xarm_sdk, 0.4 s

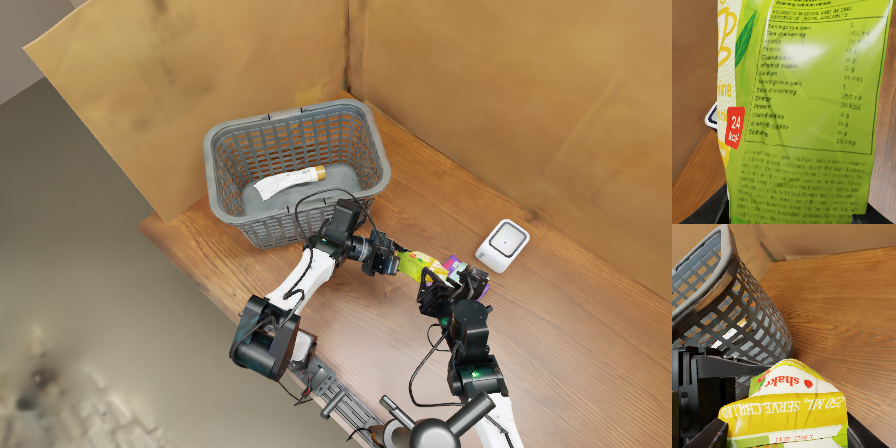R 302 106 278, 57 74 -37, 50 -66 -56, 44. L 317 184 210, 54 -78 -33, -80 -36 -48, 38. Camera -59 40 1150, 32 31 -89, 66 -75 -2
right.set_servo_cartesian([301.9, 105.7, 278.1, -123.5, -48.1, -11.3])
right.set_gripper_position(366)
left.set_servo_cartesian([316.9, 184.2, 209.6, -124.2, -54.4, -116.2])
left.set_gripper_position(321)

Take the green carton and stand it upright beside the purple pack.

right.set_servo_cartesian([301.5, 106.0, 278.4, -123.3, -47.9, -11.4])
right.set_gripper_position(325)
left.set_gripper_position(325)
